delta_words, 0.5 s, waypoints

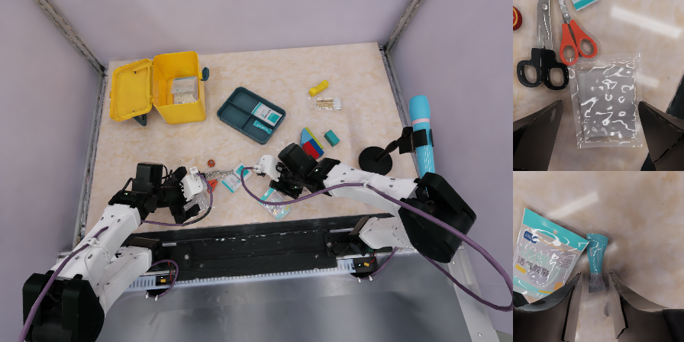R 81 820 235, -46 87 15, 31 0 95, 35. L -221 813 194, 58 77 26, 40 1 -92, 92. Camera 840, -1 94 34, 100 2 0

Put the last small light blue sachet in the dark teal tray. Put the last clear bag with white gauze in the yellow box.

R left 1 down 4 away 1 cw 1 close 1 L left 1 down 10 near 7 tipnear 1 open 1
